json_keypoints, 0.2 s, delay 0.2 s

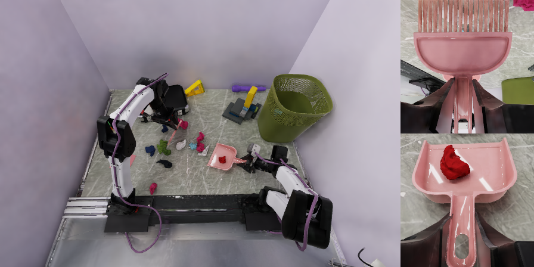R 194 -213 58, 42 82 -38, 89 -45 2, 26. L 346 107 155, -11 -25 -96, 93 -38 -1, 22. Camera -122 7 858, 52 -3 -86, -2 -100 2
{"right": {"points": [143.0, -312.1, 103.4, 173.2, -202.9, 57.7, 214.5, -223.7, 58.6]}, "left": {"points": [359.5, 138.0, 270.7, 365.8, 99.5, 155.3, 326.8, 115.4, 155.5]}}

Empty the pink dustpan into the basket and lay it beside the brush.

{"right": {"points": [143.3, -312.6, 102.8, 184.9, -209.7, 56.1, 202.8, -218.8, 56.4]}, "left": {"points": [383.1, 182.5, 233.9, 365.4, 117.7, 134.0, 347.3, 126.1, 133.7]}}
